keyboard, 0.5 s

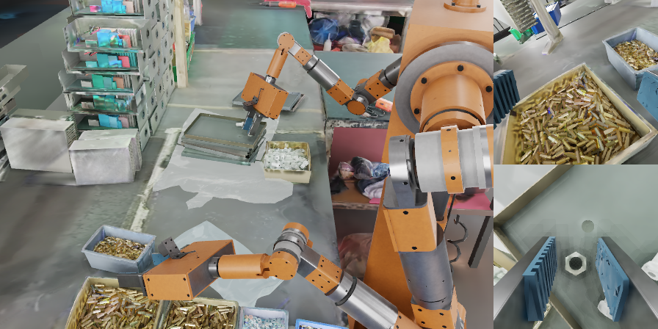R 6 670 1223, -38 90 -21, -50 -1 87, 28. L -197 616 579, -88 36 32, 44 32 84, 88. Camera 760, 0 55 83, 100 0 0

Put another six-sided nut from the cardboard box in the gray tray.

R> d21 r21 s8 q6 x1
